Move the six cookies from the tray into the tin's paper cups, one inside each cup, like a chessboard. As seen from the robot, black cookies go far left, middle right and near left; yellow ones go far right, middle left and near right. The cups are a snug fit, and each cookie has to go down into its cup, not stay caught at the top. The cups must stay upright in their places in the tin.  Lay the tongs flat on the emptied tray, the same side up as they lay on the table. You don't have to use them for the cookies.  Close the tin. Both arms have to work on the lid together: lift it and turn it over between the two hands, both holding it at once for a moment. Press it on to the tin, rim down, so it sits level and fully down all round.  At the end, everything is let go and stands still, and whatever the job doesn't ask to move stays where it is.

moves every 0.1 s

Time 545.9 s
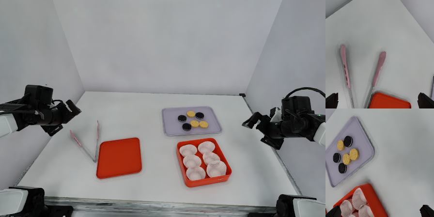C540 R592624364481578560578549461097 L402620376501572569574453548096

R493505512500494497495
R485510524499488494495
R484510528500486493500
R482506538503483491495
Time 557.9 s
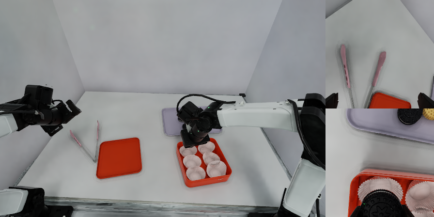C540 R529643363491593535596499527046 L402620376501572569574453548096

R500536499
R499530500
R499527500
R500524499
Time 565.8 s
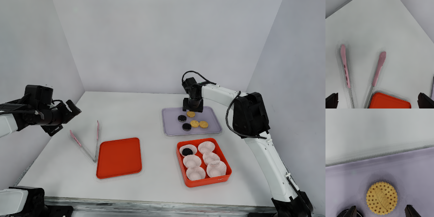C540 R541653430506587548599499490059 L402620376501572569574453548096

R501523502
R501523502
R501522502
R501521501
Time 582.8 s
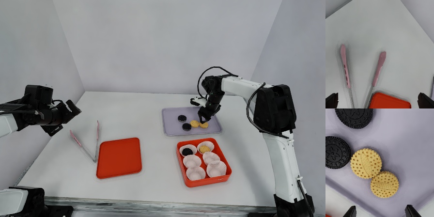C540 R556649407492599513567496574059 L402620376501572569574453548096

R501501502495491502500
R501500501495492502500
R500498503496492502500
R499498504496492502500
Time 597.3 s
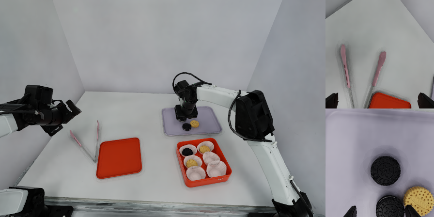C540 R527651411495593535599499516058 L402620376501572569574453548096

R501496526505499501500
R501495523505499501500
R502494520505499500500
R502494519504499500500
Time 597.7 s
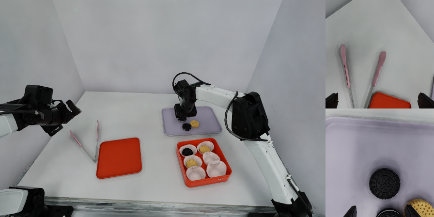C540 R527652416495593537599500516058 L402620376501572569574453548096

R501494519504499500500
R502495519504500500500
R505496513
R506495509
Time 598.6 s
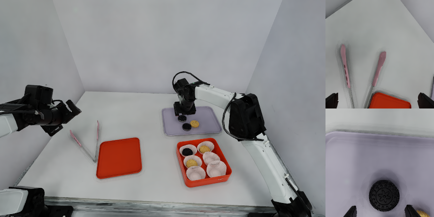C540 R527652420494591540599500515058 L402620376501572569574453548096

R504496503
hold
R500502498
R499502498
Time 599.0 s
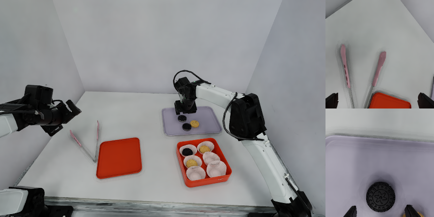C540 R527651421494591541599499516059 L402620376501572569574453548096

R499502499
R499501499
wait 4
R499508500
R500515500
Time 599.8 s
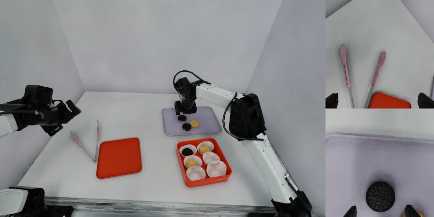C540 R528651421495591541599499516059 L402620376501572569574453548096

R501521500
R500525501
R499521503
R498517505502500502500
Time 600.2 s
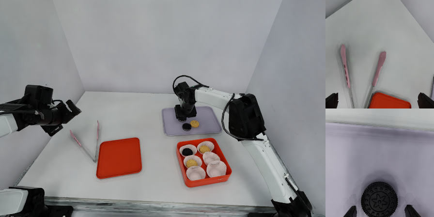C540 R528658420496592539599498516059 L402620376501572569574453548096

R498513505502500502500
R498511505502500502500
R498508504
R499507503
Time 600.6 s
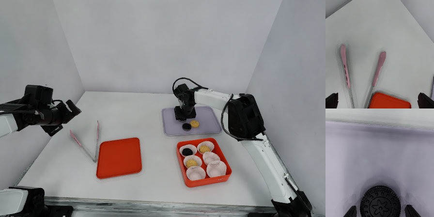C540 R528660420495592540599498516059 L402620376501572569574453548096

R500505503
R500504503
R500504502
R500502502
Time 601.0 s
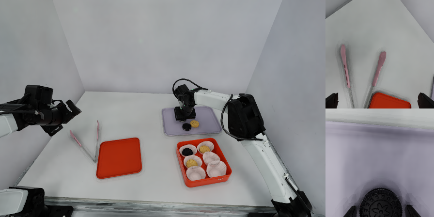C540 R528661421495591540599499516059 L402620376501572569574453548096

hold
hold
R500500499500499501471
R499501498500499500471
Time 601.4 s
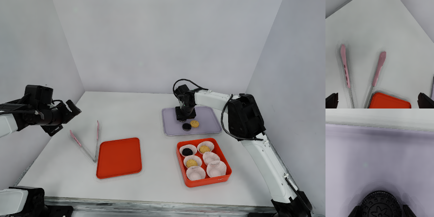C540 R528661421495591541599499515048 L402620376501572569574453548096

R499500498500499500480
R500499497499500500485
R500499497499500500485
R501500497499500500485
R502478494
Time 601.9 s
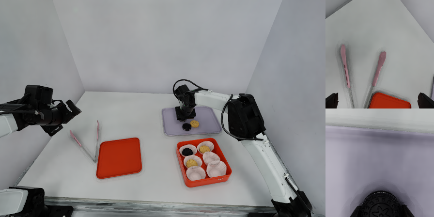C540 R528661422494591542599499516046 L402620376501572569574453548096

R503457491
R508445477
R511434467500501500490
R512434461503502502490
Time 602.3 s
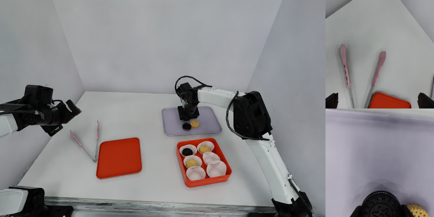C540 R532654414496593537599498516046 L402620376501572569574453548096

R511443461504502502490
R509458461504503502490
R507469463504503502490
R508472465505504502490
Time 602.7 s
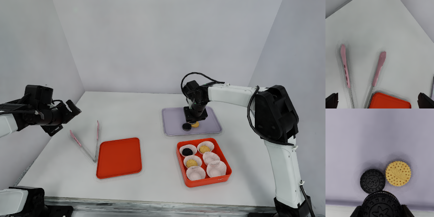C540 R537645399497594534599497516046 L402620376501572569574453548096

R508468468506504503490
R508467470508504504490
R508470470508504504490
R508476469508505503490
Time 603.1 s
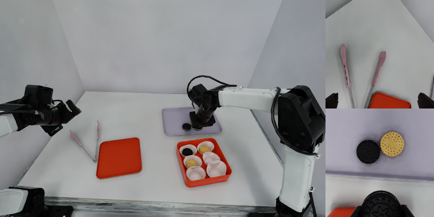C540 R542641386497594534599498516046 L402620376501572569574453548096

R508482469507505503490
R508487469507505502490
R510490469507505502490
R510491469507505503490
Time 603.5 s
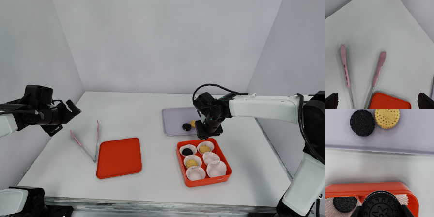C540 R546642372498594534599497515046 L402620376501572569574453548096

R510491469507505503490
R508490472507505503490
R504489483507505503490
R503490488507505503490
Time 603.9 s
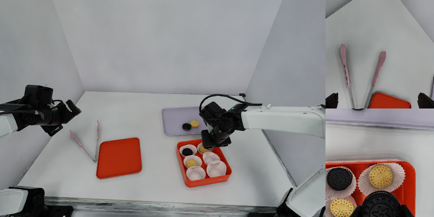C540 R550642361497594534599498514046 L402620376501572569574453548096

R503492490506505502490
R503493489506504502490
R502491491506504502490
R501490495506504502490
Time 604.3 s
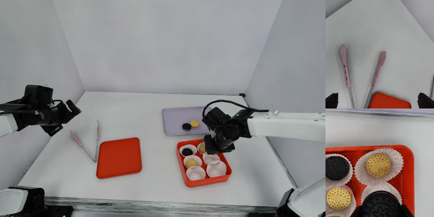C540 R552643355497594535599498513046 L402620376501572569574453548096

R501491498505504502490
R500492498505504501490
R501492498505503501490
R500492497505503501490
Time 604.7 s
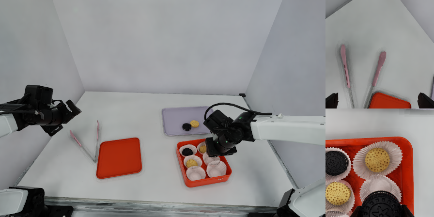C540 R553643353497594535599498512046 L402620376501572569574453548096

R501491498505503501490
R500491501505503501490
R499491503505503501490
R499492505504503501490
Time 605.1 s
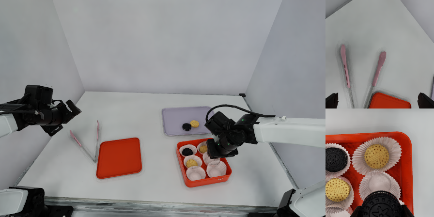C540 R554643351497593536599499512046 L402620376501572569574453548096

R499492505504503501490
R498491505504503501490
R498491505504503501490
R498492505504502500490
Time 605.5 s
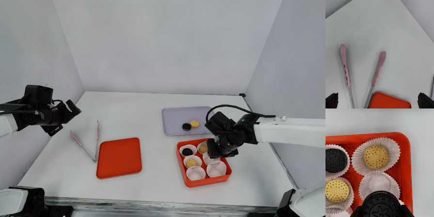C540 R554643351497593537599499510046 L402620376501572569574453548096

R498493505504501500490
R498494504
R498495504
R497495503
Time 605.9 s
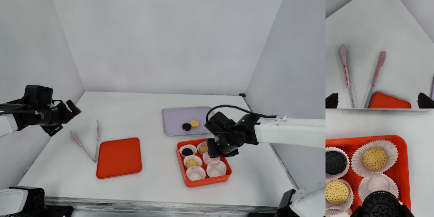C540 R554642352498592539600498509046 L402620376501572569574453548096

R497496503
R497497502
R499499501
hold
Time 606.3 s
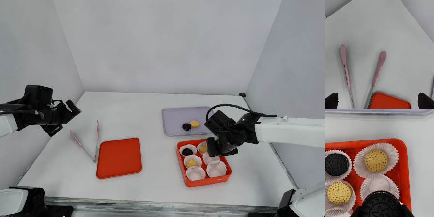C540 R553641352498592540600498509046 L402620376501572569574453548096

hold
R499514501
R499527502
R500533502
R503537499
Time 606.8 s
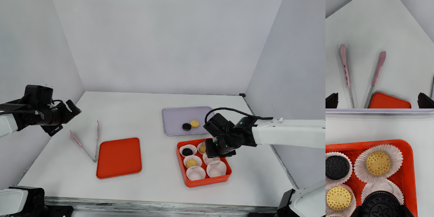C540 R552645353497591541600499509046 L402620376501572569574453548096

R503531499
R502524499
R503521498
R504520497
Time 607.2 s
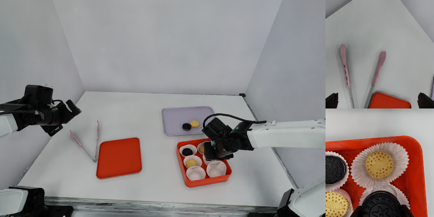C540 R552650354496591542600500509046 L402620376501572569574453548096

R505517496497500498490
R506516495497500498490
R506514495497500498490
R507514494497500498490
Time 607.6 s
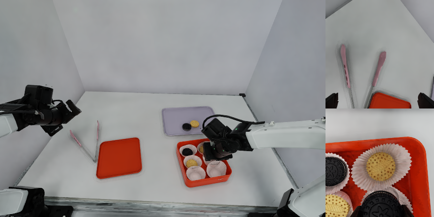C540 R551650354495590542600501509046 L402620376501572569574453548096

R507514494496500497490
R508514493496500497490
R507512494496500497514
R505508496497500499510
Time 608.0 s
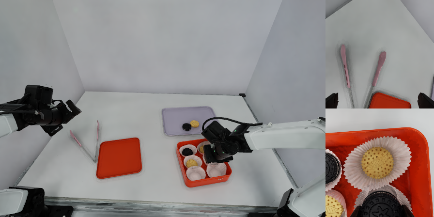C540 R553653353498592540600499509051 L402620376501572569574453548096

R502503499499500500508
hold
hold
hold
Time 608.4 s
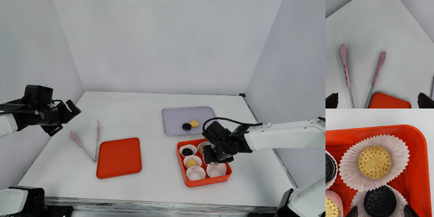C540 R553654353498592540600499508055 L402620376501572569574453548096

R498476499
R499453499
R496438508499504500500
R492432517499508501500
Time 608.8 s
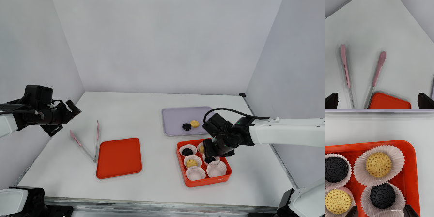C540 R551642355496591541600501508055 L402620376501572569574453548096

R493456525496511499500
R497484528492514497500
R497502530490514496500
R493504533492514497504
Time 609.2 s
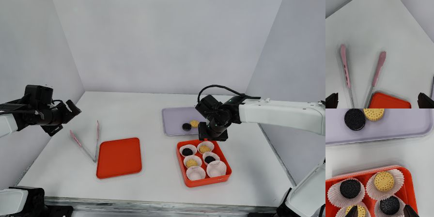C540 R547636366501593537600500497056 L402620376501572569574453548096

R488498536494514500500
R487494538496514501500
R488500538496515501500
R489506536495515500500
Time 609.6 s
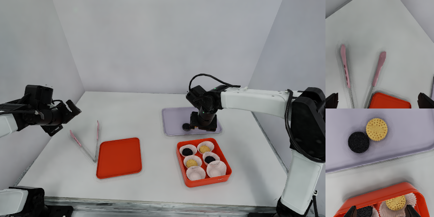C540 R542636379504594535599501486058 L402620376501572569574453548096

R490510533495514499500
R490514532495514499500
R491516531495514500500
R492515529495514500500
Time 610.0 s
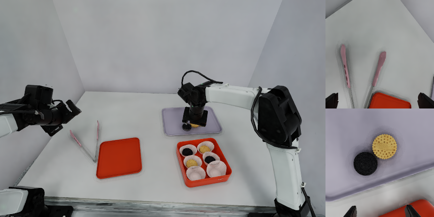C540 R537643393508595530596500473058 L402620376501572569574453548096

R496510519496512500500
R498508514496510499500
R498505509496509499500
R497503512497508500500
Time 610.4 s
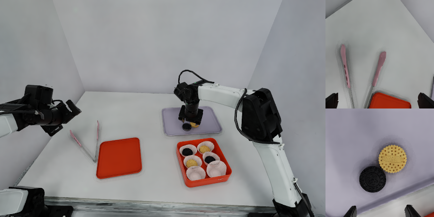C540 R534647398510596528594500466058 L402620376501572569574453548096

R499505510497508499500
R502505506496507499500
R502502504497506499500
R502501502497505499500
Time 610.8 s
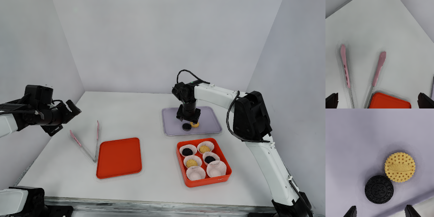C540 R533650403511596526592500461059 L402620376501572569574453548096

R501500502497505499500
R501500503497505499500
R501501503497505499500
R504500499497504498500
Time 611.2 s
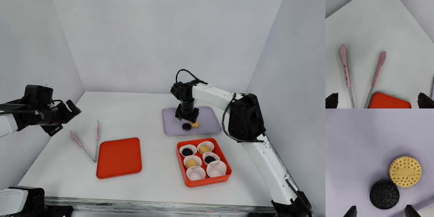C540 R531652406511596525591500459059 L402620376501572569574453548096

R505498496497504498500
R505496495498503499500
R504495496499503499500
R504495497
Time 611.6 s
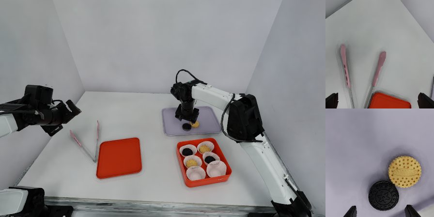C540 R532652405512596524591499458059 L402620376501572569574453548096

R504495497
R503495497
R502495498
R501495500
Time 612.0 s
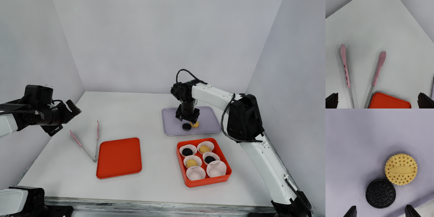C540 R532652404513597522590498456059 L402620376501572569574453548096

R501496501
R500497501
R500498501
R500499501
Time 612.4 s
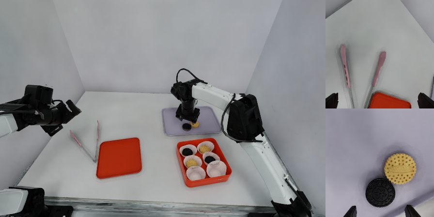C540 R533651404513597522590498456059 L402620376501572569574453548096

R500499501
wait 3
R500507501
R500516501
R500522501
R500524501
R498519503
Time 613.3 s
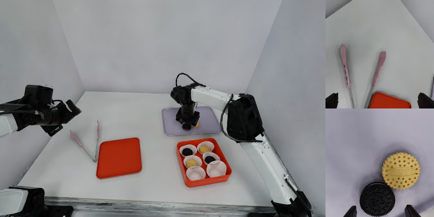C540 R533656403514597521590496456059 L402620376501572569574453548096

R497516504
R498513504
R498511503
R499509502
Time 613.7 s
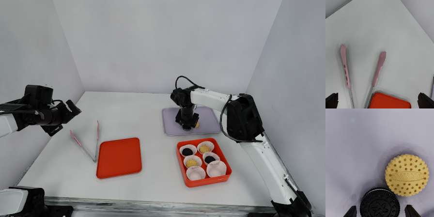C540 R533659404513597522590498456059 L402620376501572569574453548096

R499507501
R500506501
R500505500
R500505500
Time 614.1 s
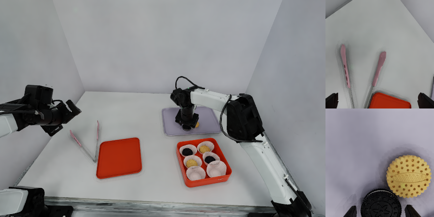C540 R532660404513596523590498456059 L402620376501572569574453548096

R500505500
R500504500
R500503500
R500502500500499500471
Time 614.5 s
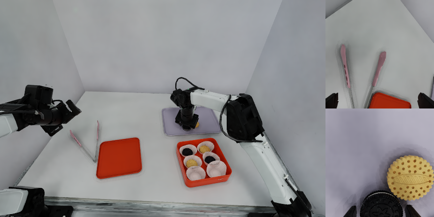C540 R533661404513596523590498456054 L402620376501572569574453548096

R500501500500499500471
R500499501500499500480
R500499500500500500485
R500499500500500500485
R500499500500500500485
R500477498499498500490
R500455495499496500490
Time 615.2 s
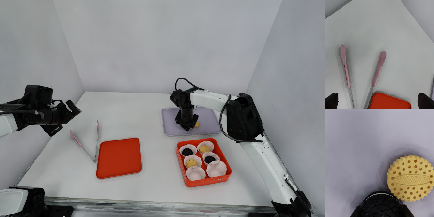C540 R533660404513596523590498456046 L402620376501572569574453548096

R500439486498492500490
R500431476498490501490
R501440461496488501490
R500451453496487501490
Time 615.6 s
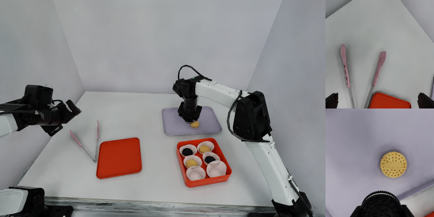C540 R534646402512596525592499461046 L402620376501572569574453548096

R497467447494486500490
R494483444493485500490
R493491445494485501490
R495495448494486502490
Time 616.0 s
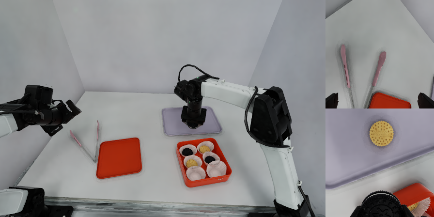C540 R536639384512597520596493474046 L402620376501572569574453548096

R492494452497486504490
R489494455498486506490
R489498454498486506490
R488500453498486505490
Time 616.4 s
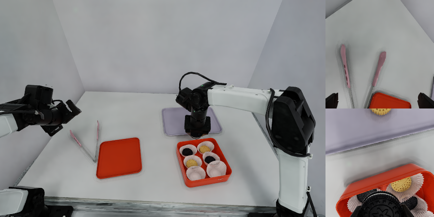C540 R537638370509598518599493486046 L402620376501572569574453548096

R488501453498486505490
R489502453497487505490
R490502453497487505490
R491502453497487505490
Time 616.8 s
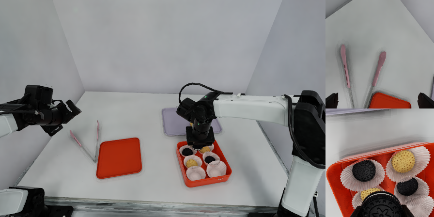C540 R536640356506598517600494499046 L402620376501572569574453548096

R491502455497488505490
R491501466497491504490
R491500471497492504490
R493501475497493503490
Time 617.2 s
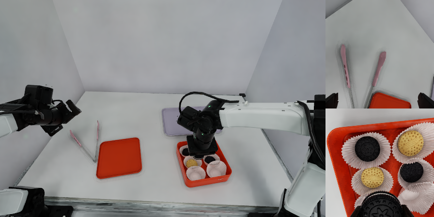C540 R535640347503599517600495507046 L402620376501572569574453548096

R495503473496493503490
R494501475496494503490
R494500479497495503490
R494500482497496503490
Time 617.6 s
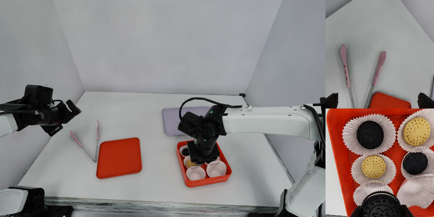C540 R536641341502599516599496512046 L402620376501572569574453548096

R495501483497496503490
R495501483497496503490
R495501483497496502490
R495500484497497502490
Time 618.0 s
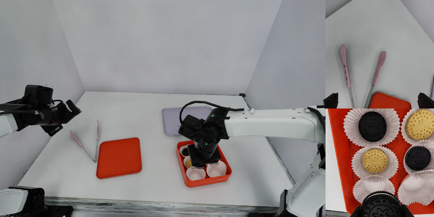C540 R535641338501599515599496516046 L402620376501572569574453548096

R495500487497497502490
R496500490497498502490
R496500491497499502490
R496500492497499502490
R496500492497499502490
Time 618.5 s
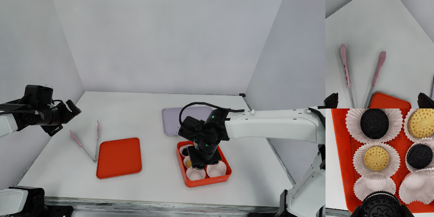C540 R535641337501599515599496516046 L402620376501572569574453548096

R496500492497499502490
R497500493498499502490
R498500495
R499500497
